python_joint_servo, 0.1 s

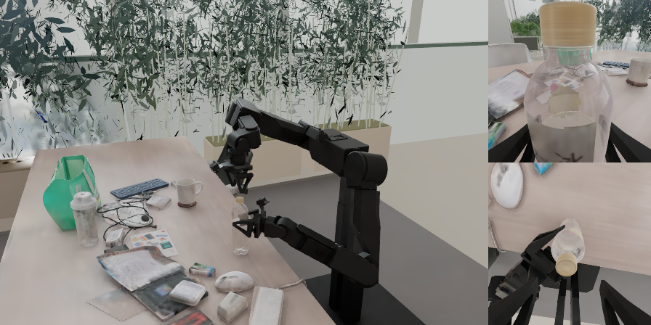R joints -112 -1 97 -80 -120 -71 82, 559 66 268, 2 0 -100, 13 -99 0, 63. L joints 13 -22 -23 115 31 -6 -26, 556 66 131, 77 -64 0, -64 -77 0, 61. Torso joints 140. Base. Camera 1061 1419 887, -34 -88 -34, -93 36 0
right.servo_j([-1.959, -0.012, 1.690, -1.392, -2.095, -1.240, 1.426])
right.gripper.move(0.063)
left.servo_j([0.232, -0.383, -0.405, 2.000, 0.542, -0.111, -0.453])
left.gripper.move(0.061)
torso.move(0.140)
base.move(0.000, 0.000, 0.000)

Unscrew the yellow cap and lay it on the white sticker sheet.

right.servo_j([-1.959, -0.012, 1.688, -1.392, -2.100, -1.241, 1.426])
right.gripper.move(0.064)
left.gripper.move(0.050)
